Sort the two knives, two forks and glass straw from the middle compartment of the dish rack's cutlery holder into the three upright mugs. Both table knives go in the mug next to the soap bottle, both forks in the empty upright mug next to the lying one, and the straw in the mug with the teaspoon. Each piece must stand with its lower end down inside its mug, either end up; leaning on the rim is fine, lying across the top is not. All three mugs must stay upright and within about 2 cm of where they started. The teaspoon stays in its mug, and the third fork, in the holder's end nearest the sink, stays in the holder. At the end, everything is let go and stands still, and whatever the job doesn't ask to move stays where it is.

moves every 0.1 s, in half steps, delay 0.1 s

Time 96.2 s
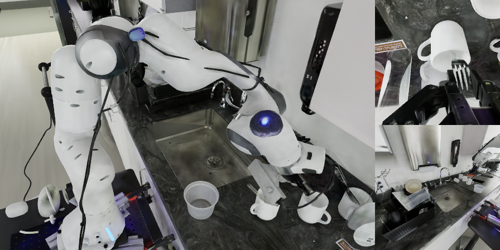C536 R590658385554582519472496596021e458550393

R498500498500500500524
R498500498500500500524
R498500500500500500516
R498500500500500500507
hold
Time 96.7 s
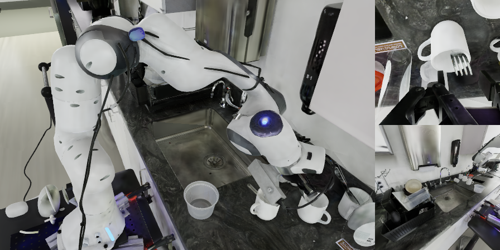C536 R590658385554582519472496596046e457550392

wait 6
R488486497
R479472496498498500500
R449450508498492500500
R422430520498486502500
R390428558500480502500
R366432591504476503500
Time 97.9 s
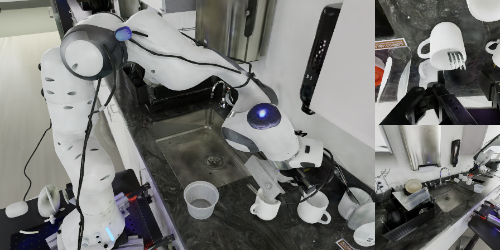C536 R584651386552584519465500594046e448548386

R354450623504472503500
R352464641502472504500
R357478645501472506500
R364486642499474506500
R370494637497476508500
